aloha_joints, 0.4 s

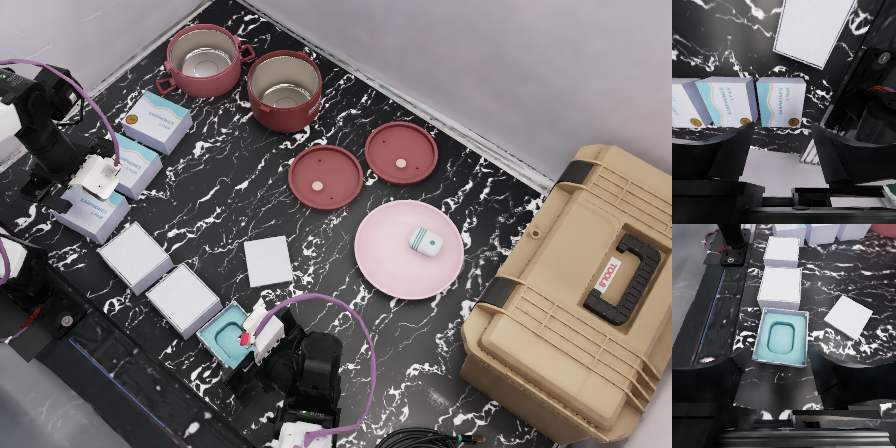R joints 30 72 13 27 -56 -28, 154 -65 55, -1 94 -33, 100 1 0, 91. L joints 17 69 55 -78 17 97, 168 340 110, 6 -30 -95, -98 -20 0, 91. Camera -17 -356 1131, 37 27 -89, 63 -77 3
[0.299, 1.207, 0.965, -1.367, 0.299, 1.685, 0.99, 0.518, 1.262, 0.222, 0.467, -0.972, -0.486, 0.99]

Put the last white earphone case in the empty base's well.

[0.299, 1.207, 0.965, -1.367, 0.299, 1.685, 1.00, 0.420, 1.144, 0.524, -0.073, -0.864, -0.443, 0.82]
